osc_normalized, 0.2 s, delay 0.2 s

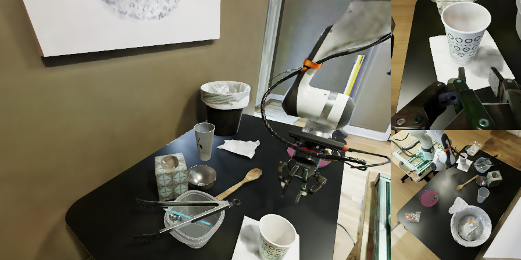R 290 99 122, -1 81 -59, 100 2 0, 36. Camera 224 581 567, 60 -65 -47, -75 -66 -3

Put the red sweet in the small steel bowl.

[0.021, -0.106, -0.001, -0.057, -0.008, 0.011, 0.19]
